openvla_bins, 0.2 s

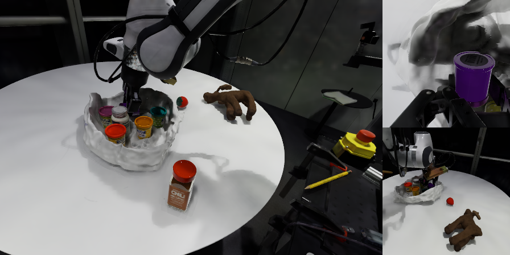R -208 -63 609, -38 67 64, 37 75 -56, 42. Camera 366, 14 -80 -58

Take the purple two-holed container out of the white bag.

139 106 109 129 124 125 7
